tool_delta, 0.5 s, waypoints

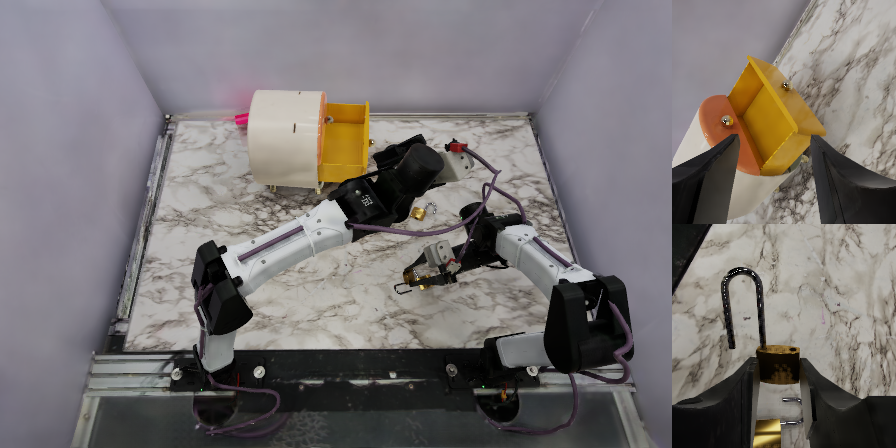R 173 846 341, -90 39 -18, -30 -25 92, 31. L 130 643 506, 35 35 87, 54 69 -49, 53. Camera 962, 0 87 49, 100 0 0

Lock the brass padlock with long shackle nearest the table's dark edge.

R501501500500501499469 L477567345455499409509
